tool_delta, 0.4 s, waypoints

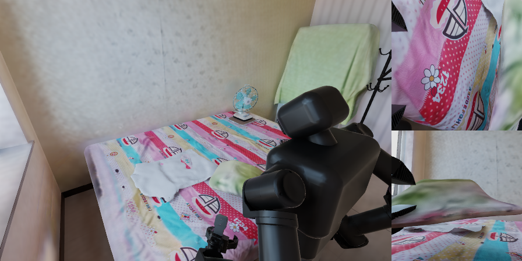R 462 801 751, -73 -13 67, -10 99 9, 28. L 141 857 600, 36 56 75, 90 0 -43, 94. Camera 947, 0 45 89, 100 0 0

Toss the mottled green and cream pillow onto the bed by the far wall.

R541411553507508499472 L500500500500500500500
